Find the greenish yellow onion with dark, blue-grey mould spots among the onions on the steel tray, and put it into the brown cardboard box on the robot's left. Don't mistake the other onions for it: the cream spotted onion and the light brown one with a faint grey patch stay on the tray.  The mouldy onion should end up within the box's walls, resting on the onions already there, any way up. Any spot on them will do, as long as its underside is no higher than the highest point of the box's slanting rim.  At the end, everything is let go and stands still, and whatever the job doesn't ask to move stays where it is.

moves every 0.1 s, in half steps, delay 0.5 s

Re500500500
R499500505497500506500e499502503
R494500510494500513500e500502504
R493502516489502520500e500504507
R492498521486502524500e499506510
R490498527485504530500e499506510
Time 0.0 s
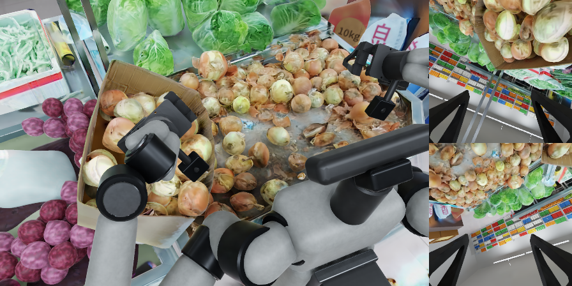C552 R587626400474563573407463499089e655654331 L474626357475563574429540442089e466655260

R488498530483504535500e497508511
R489498537481506539500e498510513
R490500543478508541500e497510515
R491500547475510545500e497512518
R493502555473512548500e495514519
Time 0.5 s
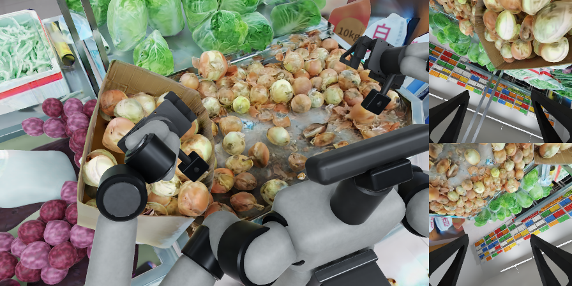C552 R585628404465566566414449506089e655655332 L474626357475563574429540442089e466655260

R493504560472514551500e495514519
R492508562471516549500e494514522
R494516566468518549500e493514523
R494524569466522548500e491516524
R494536569463524547500e489516525
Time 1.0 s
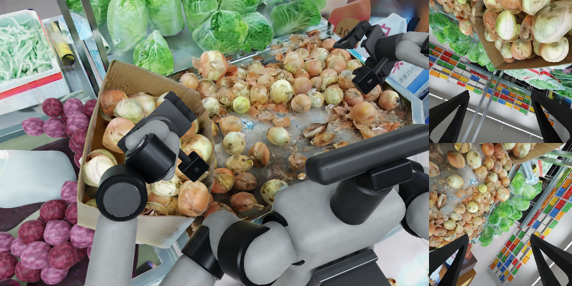C552 R582631416446564555439425527089e654657336 L474626357475563574429540442089e466655260

R490548566462524543500e489516525
R488560563460526539500e487514526
R486570559457528534500e486514527
R481582551456528528500e484514528
R477590539458528523500e484512528
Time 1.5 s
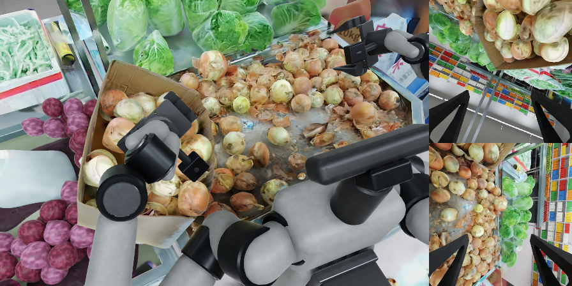C552 R579639433430554547480422560089e652660342 L474626357475563574429540442089e466655260

R471598526456526516500e483512526
R468606512455524510500e481512527
R466608497456522505500e480512526
R464608482458520499500e481510523
R465608467459518494500e481508523
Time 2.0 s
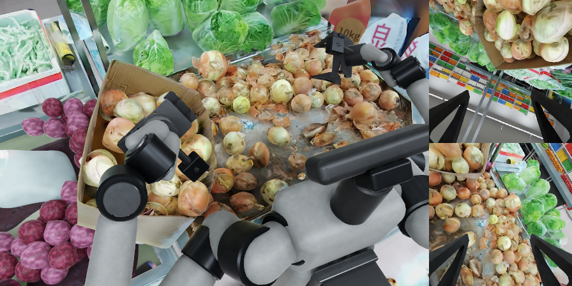C552 R574662446427554543516452586089e649664349 L474626357475563574429540442089e466655260

R467604455461514488500e481506523
R468596442463510485500e480506521
R472588433466508481500e479506519
R479578429469506479500e481504518
R484568426473502478500e482502517
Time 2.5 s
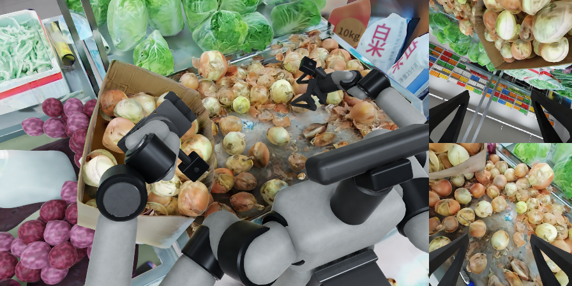C552 R566694442434569530534491594089e645667354 L474626357475563574429540442089e466655260

R492560426475498477500e483500515
R496552426477496476500e483502515
R500542433481496476500e485500514
R505532441487496478500e486500513
R507524449489494481500e489500509
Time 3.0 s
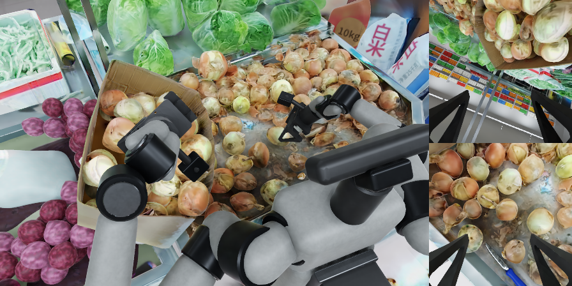C552 R560718422450586509540514591089e640668359 L474626357475563574429540442089e466655260

R506518455491494484500e491500508
R503512466493496488500e492500507
R503508477497496490500e494500506
R500504488499498494500e496500505
Re497500502
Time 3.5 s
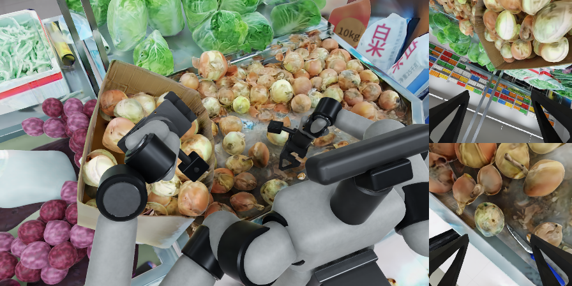C552 R561730403469595490540522589089e637668362 L474626357475563574429540442089e466655260

R497498502
hold
hold
hold
hold
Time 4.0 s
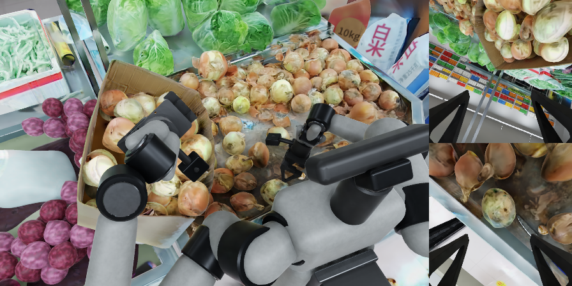C552 R563732397477596486539522589089e636668362 L474626357475563574429540442089e466655260

hold
hold
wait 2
R493524495
R489542493
R486546492
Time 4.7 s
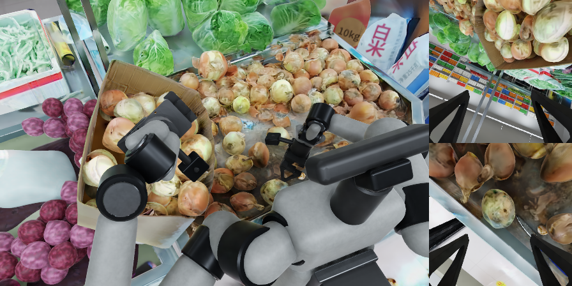C552 R562732397477596486539522589089e635668363 L474626357475563574429540442089e466655260

R492526498e497492506
R493524495e499488510
R496518500
R496516509
R492516502
R493516500
R496514500e500488507
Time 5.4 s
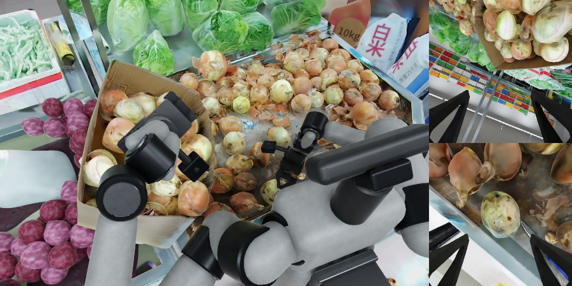C552 R560741393477596484539524589089e633670363 L474626357475563574429540442089e466655260

R495516499e499486510
R497512502
R501508509
R498504501
R498500504
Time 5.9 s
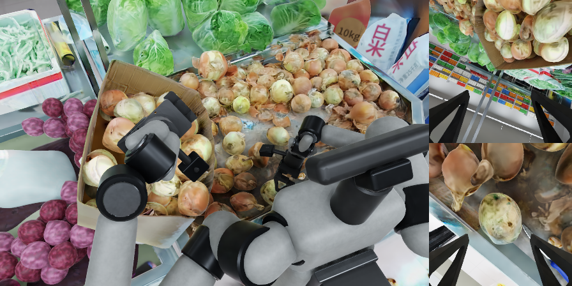C552 R559745394477596485539523589089e632670363 L474626357475563574429540442089e466655260

R498500504
R498500504
R498500504
hold
hold
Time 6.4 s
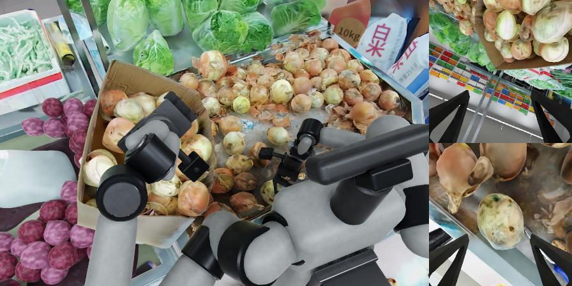C552 R559747394478596485540523589089e632669364 L474626357475563574429540442089e466655260

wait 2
R497504499
R496510498
R495512496
R495514496
R495514496e495494507
R494514494e496490509
R497510499
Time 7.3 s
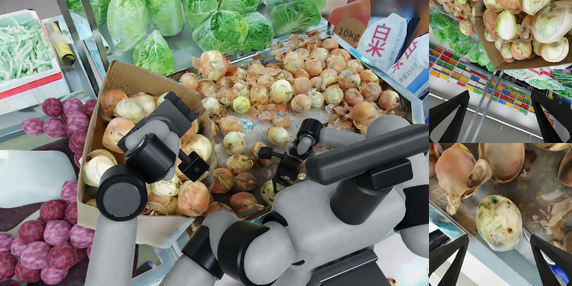C552 R558747395477596486539522589089e631669365 L474626357475563574429540442089e466655260

R498508504
R496510498
R496512498
R498514497
R497514495
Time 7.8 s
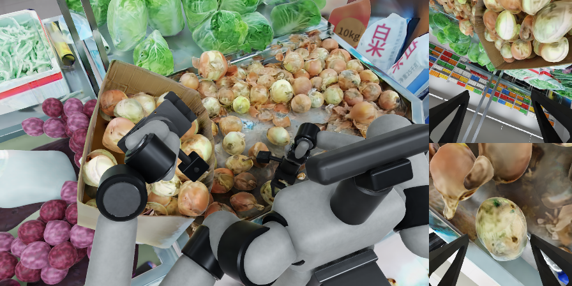C552 R557751394477596486539522589089e630669365 L474626357475563574429540442089e466655260

R497514495
R497514495
R497514495
R496514493
R495516491e495498503
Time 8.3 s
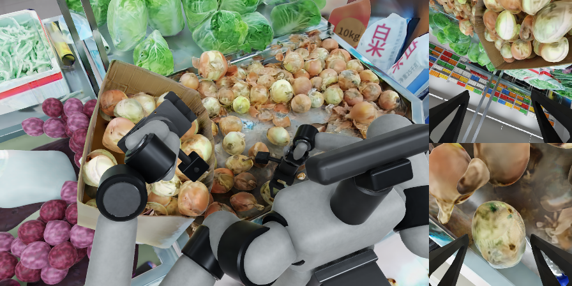C552 R556753394477596487539522589089e629670366 L474626357475563574429540442089e466655260

R497514490e496498505
R500506493498500501460
R497496506501500502460
R499498503500500500460
R500498504500500500460
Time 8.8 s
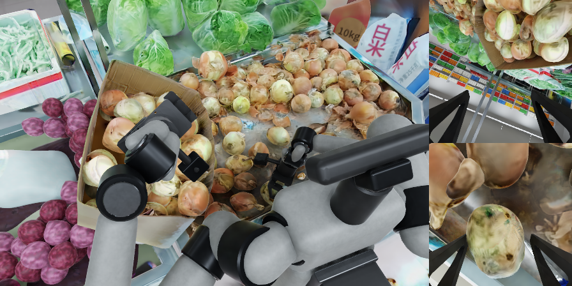C552 R555757394477596487539522589089e628671366 L474626357475563574429540442089e466655260

R500496504500500500460
R499496503
hold
hold
hold
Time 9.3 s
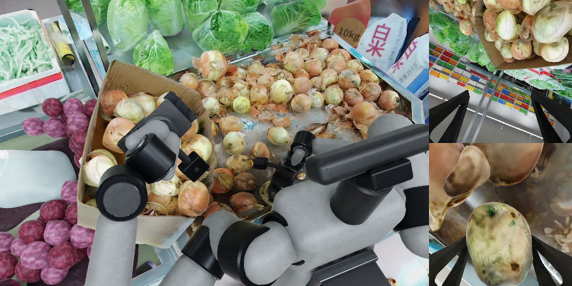C552 R556758392477596486539523589081e627670366 L474626357475563574429540442089e466655260

R502484503
R505468504
R505444509
R507430517504500502490
R504408523509498504490
R502394524512496505490
R492386526512496505490
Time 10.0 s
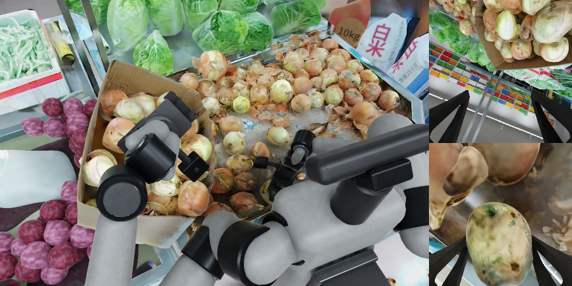C552 R556756392477596484539524589081e629669366 L474626357475563574429540442089e466655260

R488384528512496505490e511436523
R476388530512496505490e501434530
R468386537513496506490
R454392536513496506490
R443392533514494508490
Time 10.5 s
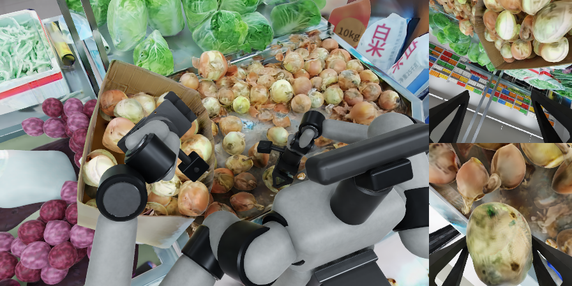C552 R556733396474596488536521591081e633660369 L474626357475563574429540442089e466655260

R431400536512494509490e457446541
R429406541513496506490e451434543
R422408548516496507490
R411412545514494508490
R417434532510494508490e437458530
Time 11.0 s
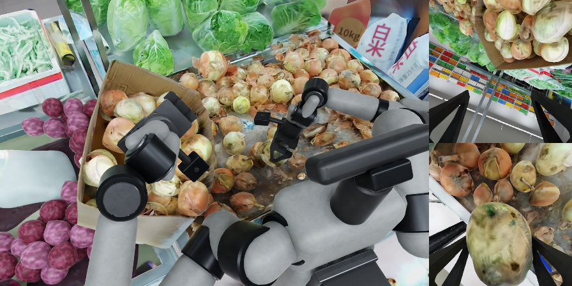C552 R547706403470595495532515594081e630648376 L474626357475563574429540442089e466655260

R427448529510496508490e448450521
R436454526510496506490
R454466520507498505490
R451470515505496504490
R442472524505498504490e454456508
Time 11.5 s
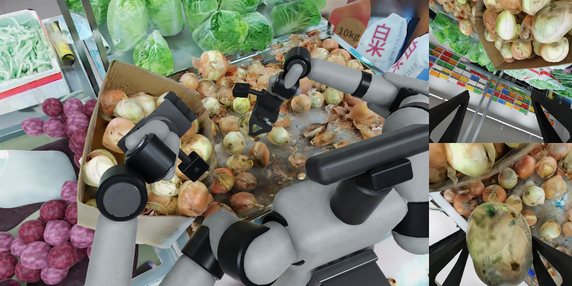C552 R528687413465594502528508596081e617639384 L474626357475563574429540442089e466655260

R428464528509498507490e444446507
R447466517509496507490
R446472515509496507490
R439482519506496503490
R426478525507496505490e437472500
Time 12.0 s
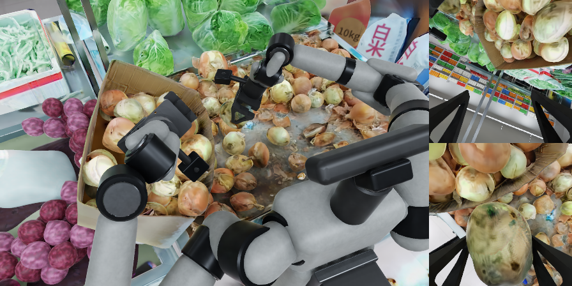C552 R516681418463593506526504596081e606632388 L474626357475563574429540442089e466655260

R443478510506496506490e457470497
R444480514509496507490
R436488521507496505490
R423490522509496507490
R441488507506496506490
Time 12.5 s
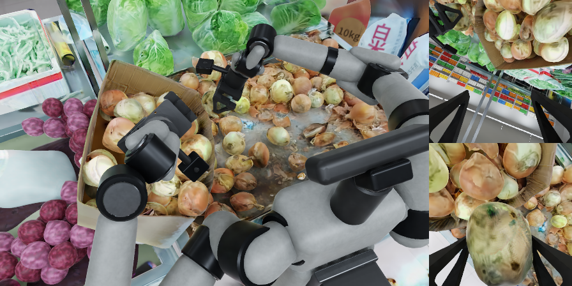C552 R502676424460591510523500597081e594625389 L474626357475563574429540442089e466655260

R441492507506496506490
R435498515506496506490
R423500519507496505490
R442498504505496504490
R442504499
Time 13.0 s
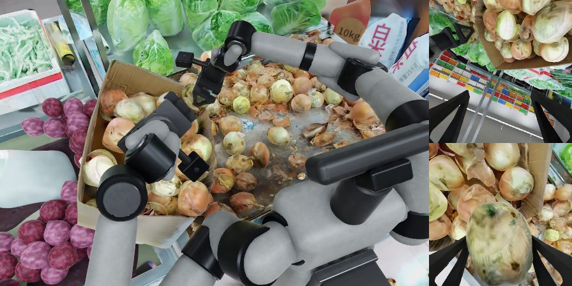C552 R489674428456589514521495598081e581622388 L474626357475563574429540442089e466655260

R436516510
R430520511
R441506498
R456510491
R467518496
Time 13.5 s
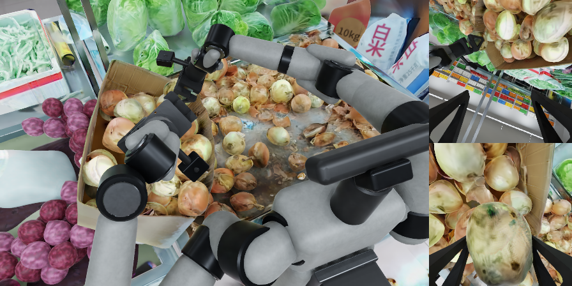C552 R475675432454587516519492598081e568621384 L474626357475563574429540442089e466655260

R478526501
R481526499
R481522495
R483514494
R483512494
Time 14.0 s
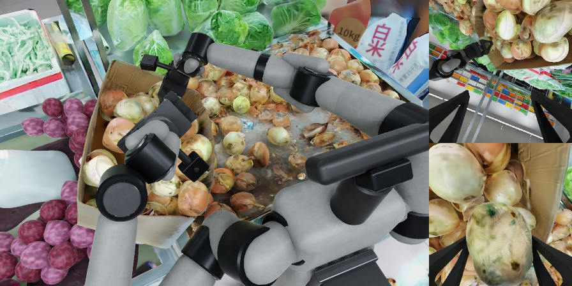C552 R464680434454587517519491598081e554621378 L474626357475563574429540442089e466655260

R485512495
R485514495
R488514495
R487510494
R491506493
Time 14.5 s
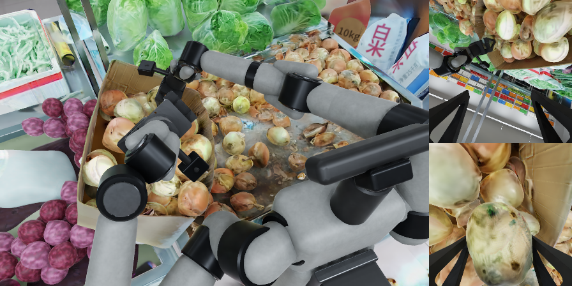C552 R462686435454587517520491598081e549622375 L474626357475563574429540442089e466655260

R493500495
R494500497
R495500499
R494500497
R496500498
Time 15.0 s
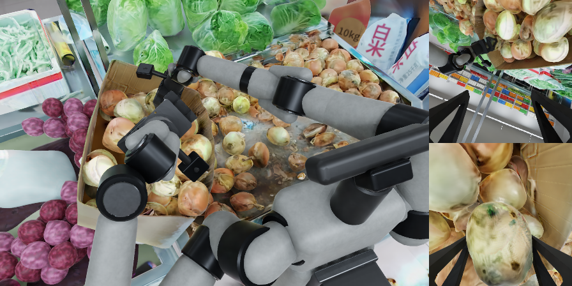C552 R461688435454587517520492598081e546622373 L474626357475563574429540442089e466655260

hold
hold
hold
R500506500
R500510500
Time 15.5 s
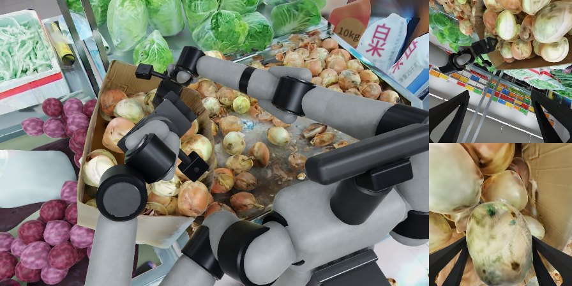C552 R460688434454587517520492598081e546622373 L474626357475563574429540442089e466655260

R501514502
R500514500
R499514498
R500516500
R501516502
R500500500
R500500500500500500490
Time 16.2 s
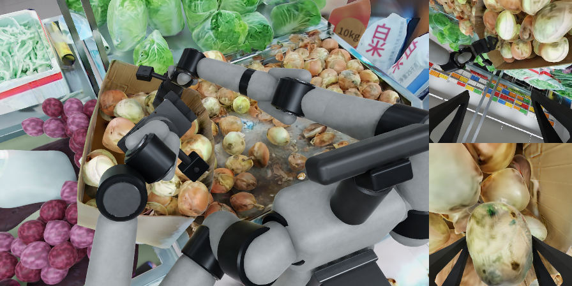C552 R460690434453587516520492598081e546623373 L474626357475563574429540442089e466655260

hold
R504502502
R504502502502500499514
R504502502502500499510
R502500503500500500509
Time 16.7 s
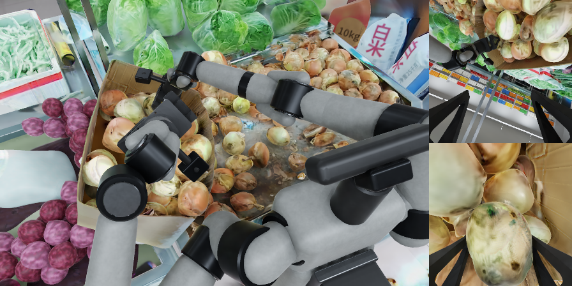C552 R459692434452586516519492598081e545624373 L474626357475563574429540442089e466655260

R504498507
R504502502
hold
R504502502
R516480500
